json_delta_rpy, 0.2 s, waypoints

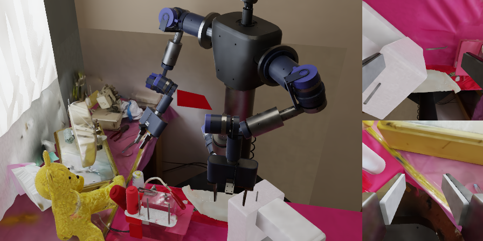R 403 -179 147, 62 -2 -78, -4 -100 0, 41. L 410 486 334, 0 1 -100, 69 -73 -1, 90. Camera 1116 1241 1359, -46 -69 -56, -83 56 0

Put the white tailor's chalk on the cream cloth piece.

{"right": {"position": {"x": 21.6, "y": -60.9, "z": 0.4}, "rotation": {"roll": 0.2, "pitch": -0.6, "yaw": -10.5}, "grip": 0.53}, "left": {"position": {"x": 0.0, "y": -0.1, "z": 0.1}}}
